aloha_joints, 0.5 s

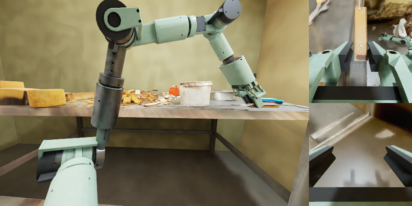R joints 109 -88 -67 -82 13 52 -8, 743 -420 -653, 77 1 -64, -1 -100 -3, 75. L joints -82 94 -111 63 -13 65 6, 645 47 34, 44 -41 -80, -69 -73 0, 26. Torso joints 0. Base. Head 46 10. Camera 72 29 97, 69 70 -15, 71 -70 0
[-1.435, 1.636, -1.935, 1.104, -0.231, 1.137, 0.105, 0.34, 1.899, -1.538, -1.172, -1.423, 0.230, 0.900, -0.135, 1.00, 0.000, 0.000, 0.000, 0.000, 0.803, 0.175]

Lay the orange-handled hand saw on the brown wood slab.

[-1.490, 1.739, -1.909, 1.124, -0.258, 1.127, -0.052, 0.20, 1.899, -1.538, -1.172, -1.423, 0.230, 0.900, -0.135, 1.00, 0.000, 0.000, 0.000, 0.000, 0.802, 0.174]
